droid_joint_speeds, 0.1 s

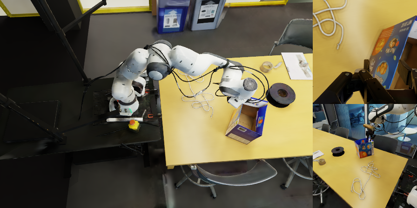R joints -12 28 -5 -90 19 125 71, 708 -148 300, 19 20 -96, 98 -14 16, 46. Camera 148 -702 1449, 4 45 -89, 100 -8 0

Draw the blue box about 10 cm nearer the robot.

[-0.03, 0.36, -0.02, 0.56, 0.08, -0.19, 0.43, 0.46]
